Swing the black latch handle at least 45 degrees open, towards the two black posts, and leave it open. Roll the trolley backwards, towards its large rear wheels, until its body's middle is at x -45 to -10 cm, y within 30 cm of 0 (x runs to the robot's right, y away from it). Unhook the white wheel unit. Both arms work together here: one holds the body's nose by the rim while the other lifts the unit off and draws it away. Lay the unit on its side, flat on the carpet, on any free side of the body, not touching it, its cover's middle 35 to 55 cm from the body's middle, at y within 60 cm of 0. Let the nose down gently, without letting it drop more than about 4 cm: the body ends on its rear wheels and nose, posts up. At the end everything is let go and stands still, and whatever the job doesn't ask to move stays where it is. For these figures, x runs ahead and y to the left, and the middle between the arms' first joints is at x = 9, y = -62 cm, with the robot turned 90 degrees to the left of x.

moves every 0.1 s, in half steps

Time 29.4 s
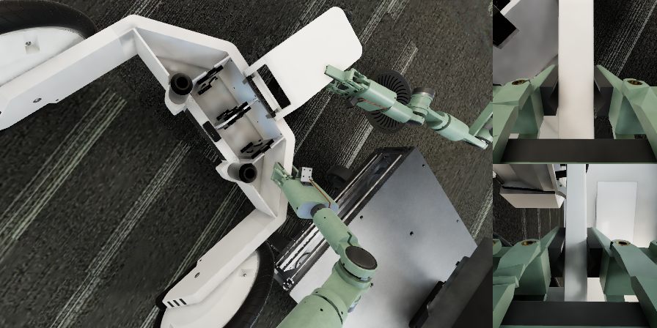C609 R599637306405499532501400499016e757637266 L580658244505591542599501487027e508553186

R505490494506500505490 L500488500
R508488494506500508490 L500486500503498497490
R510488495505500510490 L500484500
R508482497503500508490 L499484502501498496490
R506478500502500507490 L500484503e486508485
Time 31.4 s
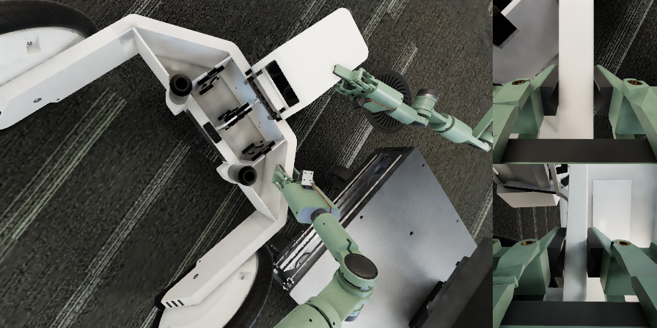C609 R602633306406496533504400501017e759636265 L580655243507590542599499487027e504558181

R498478499506500502490
R498478499506500502490
R500478497506500502490 Le497518495
R500478497506500502490 Le497520492
R500476497506500502490
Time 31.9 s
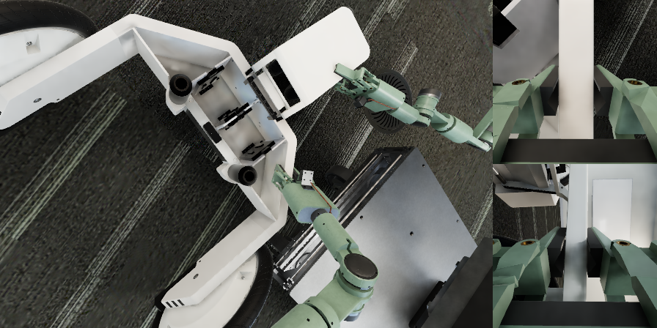C609 R602632306406497533504400501017e759636265 L580655243507590542599499487027e504560181

R498478499506500502490
R498480499506500502490
R500482497506498502490
R500482497506498502490 Le497514495
R500482497506500502490 Le498512496
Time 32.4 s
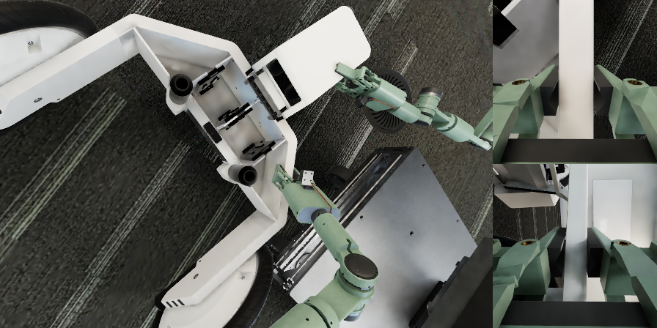C609 R602631306405497533504400502017e759636266 L580655243507590542599499487027e504561180

R498482496506500502490
R500482497507500504490
R500482497507500504490
R500482497506500502490
R498482499506500502490
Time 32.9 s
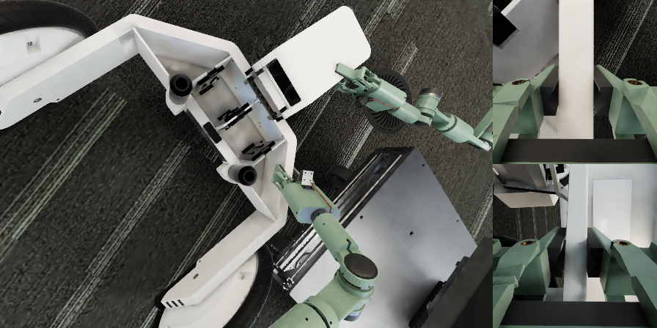C609 R602631306406497533504400501017e760636265 L580655243507590542599499487027e504562180

R498482499506500502490
R500484497506500502490
R500484497506500502490
R500482497506500502490
R507476501510500504490
R515468508513498503490
R515470508513498503490
R518478510511500502490
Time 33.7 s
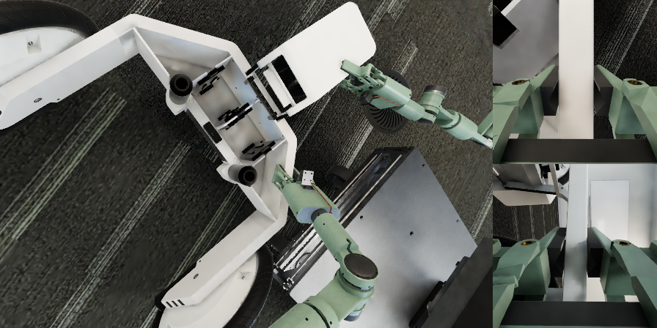C609 R605629307405495532505400501017e762634268 L580655243507590542599499487027e504562180

R521482513509500502490
R521482513509500502490 Le501518496
R521484516510500501490 L500502500e503522497
R521484516510500501490 L501504498
R524484516510500501490 L500502500499500502490
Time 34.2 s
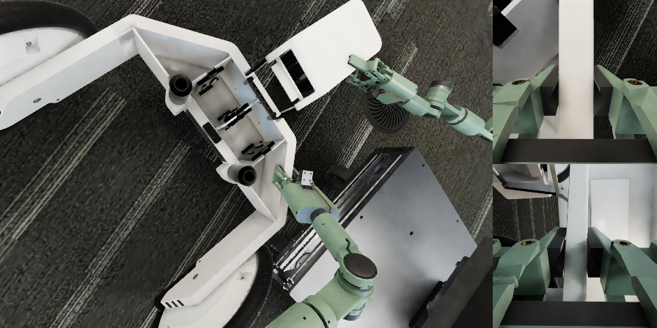C609 R611629311405495532506400502017e767631271 L580656243507590542599499487027e504564180

R524482516511500502490 L502502501
R521484516510500501490 L500504500e504520498
R517484517505504497490 L500508500497500503490e506524500
R517484520498506493490 L500514500
R517484520497506492490 L501516498497500503490
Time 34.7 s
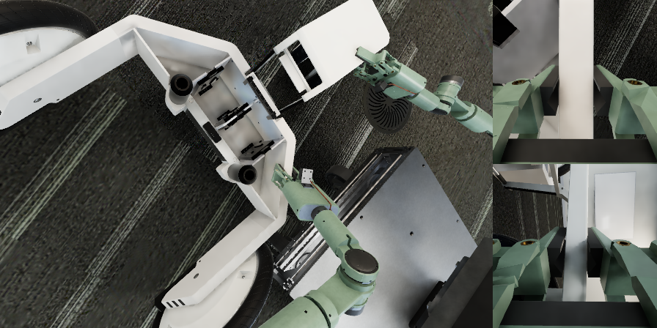C609 R616629317406500535502400506017e772629272 L580657243505591541599500487027e505566181

R514484520497506492490 L501514498496500505490
R511484518501506493490 L500510500
R511480515498506493490 L500514500497500503490
R511474518495506490490 L500522500496500505490
R513472522492506491490 L501526498496500507490e517526507
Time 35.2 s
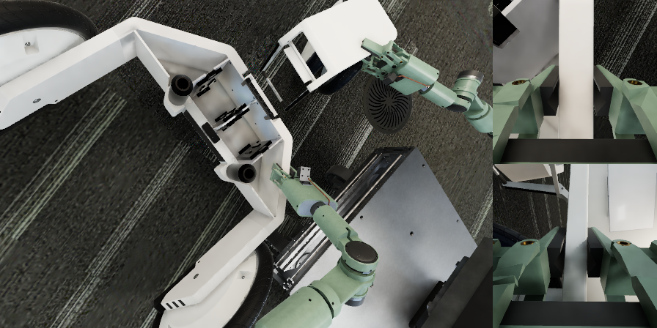C609 R620628322409513540494402518017e772629271 L580662243502592539599503487027e508567183

R510474516497504492490 L501522498498500506490e516526506
R510474516497504492490 L503522497496500505490
R513472519494506492490 L498524499495500506490
R513470522491506492490 L500526497495500506490
R510474516494504492490 L500522497496500505490
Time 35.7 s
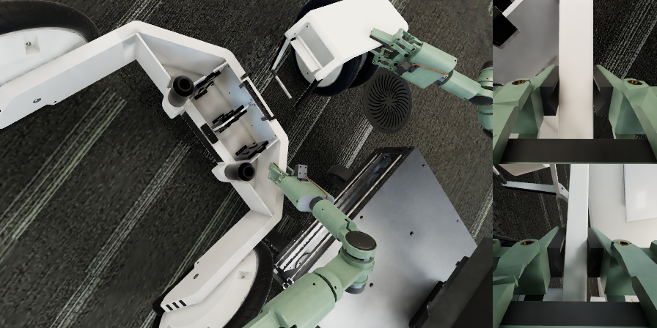C609 R623624327413526543487406531017e768629274 L580667243497593536599508487027e513571186

R511476518495502493490e479508506 L500520497496500505490
R515478519494502495490e481506507 L498520499496500505490
R517478520493504496490 L500520497496500505490
R516478522494504495490 L500520497495500506490
R513480519495502496490 L500518497496500505490
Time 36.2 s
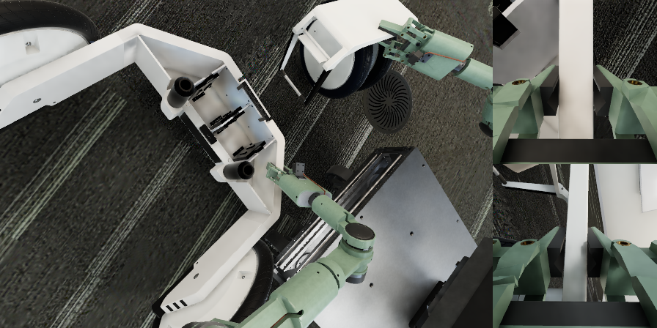C609 R628622331417536543483411541017e764630278 L580672243493594533598512487027e517572188

R514482518495502496490 L498516496496500502490e508518499
R515484519494502495490 L498518496495500503490
R517484520494502495490 L500520494496500505490
R517482520495502496490 L500518494496502505490
R517484520494502495490 L502518494496502505490
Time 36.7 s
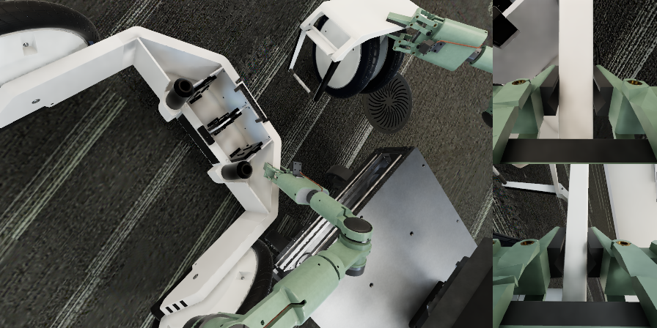C609 R633621336421545542479416551017e763627286 L579676243490595530598515486027e519574190

R512486516 L501512496
R512486516496500499490 L501512496497500503490
R515488519494502498490 L498512496
R518490522494502498490e498490520 L500514494496500502490
R518490522495500496490 L498514496
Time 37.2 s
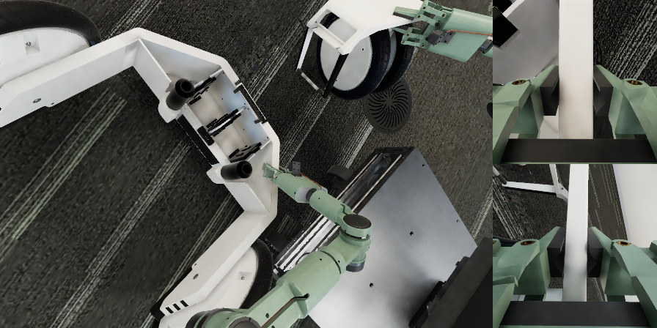C609 R638621340424551539477421558017e763624291 L579679243488595529598516486027e522575191

R518490522493502496490 L500514494497500503490
R518490519493502496490 L498514496496500505490
R509488514 L501510496
R509490514497500500490 L502506494
R515494516493502499490 L500508494
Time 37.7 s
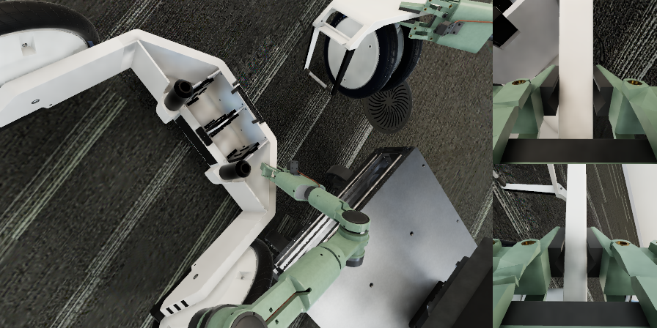C609 R643621344426557537476427564016e764621296 L579681243486595527597518486027e523576192

R520494520491502498490 L500510494496502502490
R520494520491502498490 L501510496
R520494520494502498490 L501510496
R520494520494502498490 L500510494497502503490
R511492512 L500508494
